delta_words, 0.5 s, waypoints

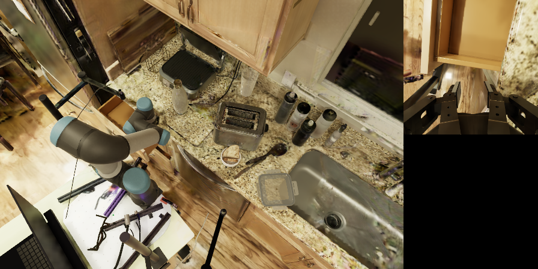R -285 1406 753, -2 100 1, 51 0 86, 34. Camera 1435, 0 89 46, 100 0 0

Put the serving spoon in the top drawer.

R right 206 up 80 near 40 tipnear 5 ccw 15 tipleft 1 open 1
